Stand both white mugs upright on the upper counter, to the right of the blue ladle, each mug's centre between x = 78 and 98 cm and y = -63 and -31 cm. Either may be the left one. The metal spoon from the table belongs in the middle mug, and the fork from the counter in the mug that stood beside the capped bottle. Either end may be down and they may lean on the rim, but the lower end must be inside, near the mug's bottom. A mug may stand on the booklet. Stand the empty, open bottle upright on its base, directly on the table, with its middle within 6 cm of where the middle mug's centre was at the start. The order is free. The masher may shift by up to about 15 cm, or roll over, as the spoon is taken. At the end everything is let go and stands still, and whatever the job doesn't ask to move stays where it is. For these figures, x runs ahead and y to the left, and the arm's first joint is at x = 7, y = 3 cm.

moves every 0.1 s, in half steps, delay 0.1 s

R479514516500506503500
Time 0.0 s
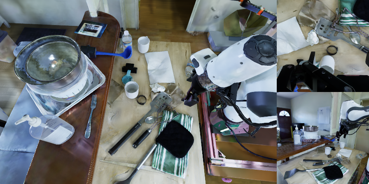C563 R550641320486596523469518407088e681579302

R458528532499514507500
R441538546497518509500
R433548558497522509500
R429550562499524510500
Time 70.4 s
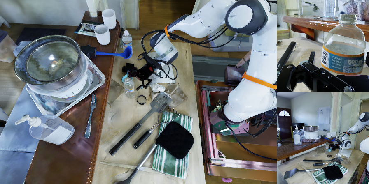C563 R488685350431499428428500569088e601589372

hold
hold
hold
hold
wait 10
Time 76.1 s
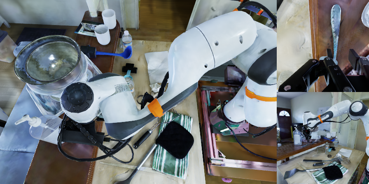C563 R447658295477596516403476508036e576575318

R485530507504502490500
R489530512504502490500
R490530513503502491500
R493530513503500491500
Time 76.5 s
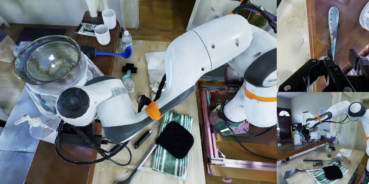C563 R446658294478596517403476508036e574577318

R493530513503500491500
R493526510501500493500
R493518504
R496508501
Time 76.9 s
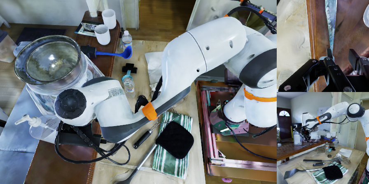C563 R446661296481596518403479509036e573578318

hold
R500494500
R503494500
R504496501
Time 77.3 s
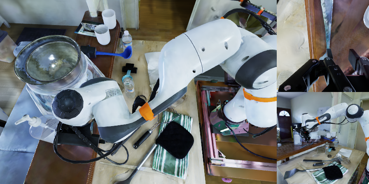C563 R445662296481597518402480509036e571580318

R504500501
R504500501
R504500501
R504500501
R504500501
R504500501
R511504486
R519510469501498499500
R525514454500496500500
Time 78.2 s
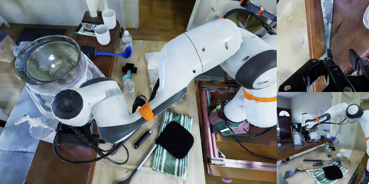C563 R445662295481597518402480508036e571580317

R527516446
R519524463
R508530483
R497542500
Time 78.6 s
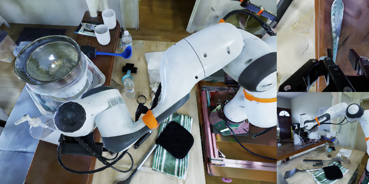C563 R448665288483597518402482505036e571580316

R489552509
R486550509
R484546502
R484534496
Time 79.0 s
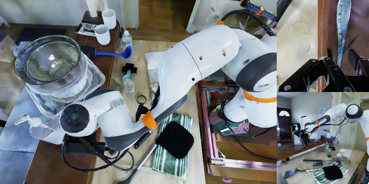C563 R448671290483597519402482505036e571580316

R486522492
R487514490
R489510492
R489508492499502504464
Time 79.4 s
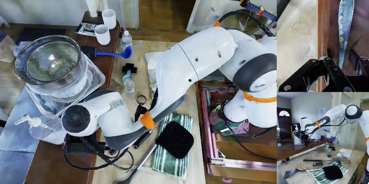C563 R448673291483597519402482505036e570581316

R490510493499502504464
R493510496499500501467
R494510497499500501477
R496508499499500501487
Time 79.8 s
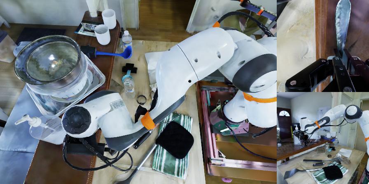C563 R447674290482597518402480506012e569581316

R499508499500500500489
R500508500500500500489
R501508499500500500489
R501508499
R501508499
R501508499
R501508499
R501494499
R501480499
R508452494
R514426488
R514426488
